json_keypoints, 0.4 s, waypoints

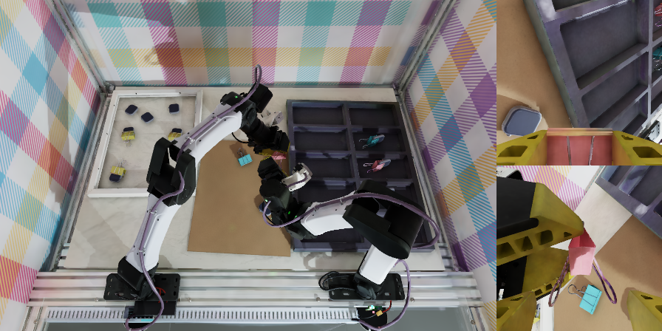R 323 -65 120, 96 4 -27, -20 -56 -80, 61. L 373 -77 127, -11 -60 -79, -26 -75 60, 42. Camera -167 10 960, 51 0 -86, 0 -100 -1
{"right": {"points": [207.0, -69.8, 152.3, 330.8, -42.5, 152.7, 314.3, -88.3, 87.5]}, "left": {"points": [385.4, -5.3, 222.0, 364.6, -100.3, 145.3, 380.7, -53.8, 108.2]}}

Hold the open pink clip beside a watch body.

{"right": {"points": [209.9, -69.5, 150.4, 333.6, -41.7, 152.0, 317.4, -86.8, 85.5]}, "left": {"points": [385.4, -5.3, 222.0, 366.1, -95.7, 141.6, 379.1, -58.4, 111.8]}}
